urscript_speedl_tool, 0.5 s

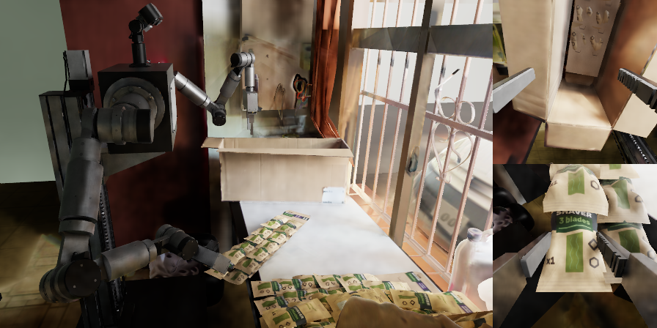R -79 690 945, 39 72 57, 82 0 -57, 47. L 17 405 1569, 1 100 -1, 13 -1 -99, 92. Camera 717, 0 34 94, 100 0 0

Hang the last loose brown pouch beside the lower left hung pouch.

speedl(in_tool([0.003, 0.000, 0.007, 0.01, 0.00, 0.00]), a=5) # right
rq_move(143) # right
speedl(in_tool([0.000, 0.000, 0.000, 0.00, 0.00, 0.00]), a=5) # left
rq_move(0) # left
